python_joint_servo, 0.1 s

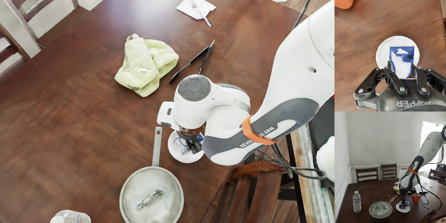R joints -1 21 -3 -136 3 157 -42, 495 -44 69, -3 -1 -100, -58 82 0, 53. Camera 539 233 825, 4 -46 -89, -100 -8 0
arm.servo_j([-0.019, 0.373, -0.056, -2.373, 0.058, 2.740, -0.725])
arm.gripper.move(0.053)

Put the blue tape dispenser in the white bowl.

arm.servo_j([-0.039, 0.429, -0.031, -2.359, 0.090, 2.806, -0.743])
arm.gripper.move(0.014)
